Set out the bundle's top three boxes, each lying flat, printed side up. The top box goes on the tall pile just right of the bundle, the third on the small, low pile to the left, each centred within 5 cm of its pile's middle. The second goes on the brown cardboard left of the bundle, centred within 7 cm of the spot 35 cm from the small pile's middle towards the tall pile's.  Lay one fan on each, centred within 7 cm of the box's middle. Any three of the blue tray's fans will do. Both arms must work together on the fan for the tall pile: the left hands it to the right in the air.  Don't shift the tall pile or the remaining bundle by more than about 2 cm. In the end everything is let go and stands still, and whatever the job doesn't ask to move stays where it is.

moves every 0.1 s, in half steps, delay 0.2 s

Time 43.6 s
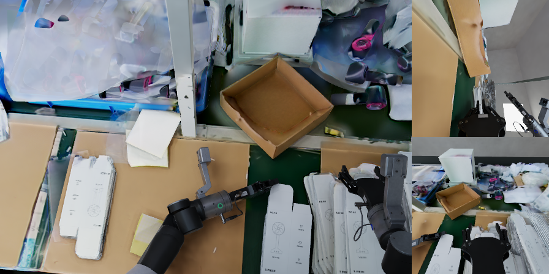C568 R596738327501558582600502497071e589731199 L553769327592515537517401498001e456731235

L502486500
L502494500
hold
hold
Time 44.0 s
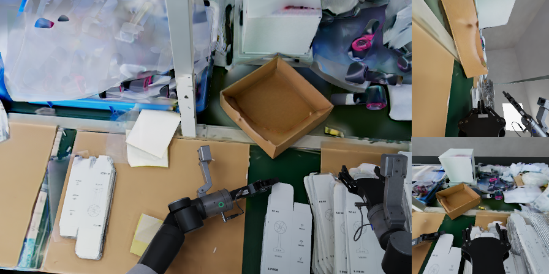C568 R596738327501558582600502497071e590731199 L553767328592515537517402497002e456731235

hold
R504478499 L476496502
R508456499 L452494506
R512426502 L439486510
R515414504 L444474507
R521412503e654442528 L468440505
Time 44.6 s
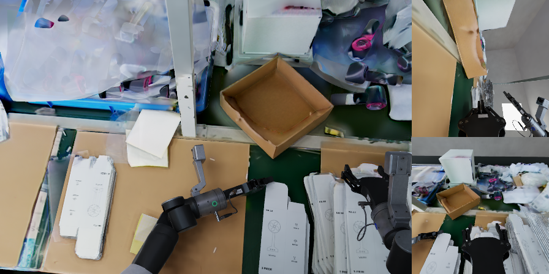C568 R596733326500558581600503498071e592731202 L547766328592514537516401498002e453731234

R522412499e649432535 L488414504
R522414497499500494500e623434537 L527400502504496501499
R520418499499500494500e595440536 L553408500503492504499
R518438501501500494500e561456529 L590438492500490502499e572514480
